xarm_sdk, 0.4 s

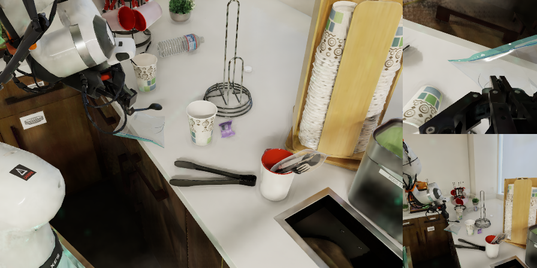R 426 214 118, 22 -14 -97, 0 99 -14, 7. Camera -74 -494 768, 56 50 -66, 66 -75 0
arm.set_servo_cartesian([425.9, 213.9, 117.9, -171.8, 12.4, -178.2])
arm.set_gripper_position(68)

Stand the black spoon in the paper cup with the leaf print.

arm.set_servo_cartesian([445.8, 163.5, 208.9, -172.7, -4.3, -170.1])
arm.set_gripper_position(1)
